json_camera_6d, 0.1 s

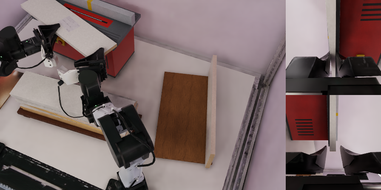R -151 -136 1117, -15 -80 58, -1 -59 -81, 44. L -322 -246 1200, 87 -40 29, -1 58 82, 15. Camera 1073, 0 -58 -82
{"right": {"position": [-0.151, -0.136, 1.117], "rotation": [-0.989, 0.126, -0.077, -0.012, -0.587, -0.810], "gripper": 0.044}, "left": {"position": [-0.322, -0.246, 1.200], "rotation": [0.494, 0.712, -0.498, -0.007, 0.576, 0.817], "gripper": 0.015}}

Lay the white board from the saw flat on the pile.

{"right": {"position": [-0.122, -0.122, 1.102], "rotation": [-0.989, 0.115, -0.088, 0.003, -0.590, -0.807], "gripper": 0.044}, "left": {"position": [-0.322, -0.246, 1.200], "rotation": [0.494, 0.712, -0.498, -0.008, 0.577, 0.817], "gripper": 0.000}}
